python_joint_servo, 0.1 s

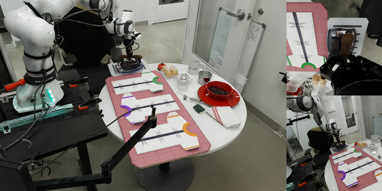R joints 22 65 12 -78 -18 141 53, 602 374 101, 0 0 -100, 19 98 0, 26. Camera -33 -1011 894, 38 71 -59, 88 -47 0
arm.servo_j([0.383, 1.134, 0.208, -1.366, -0.317, 2.464, 0.928])
arm.gripper.move(0.026)

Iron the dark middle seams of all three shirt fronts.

arm.servo_j([0.373, 1.055, 0.219, -1.423, -0.311, 2.439, 0.929])
arm.gripper.move(0.000)
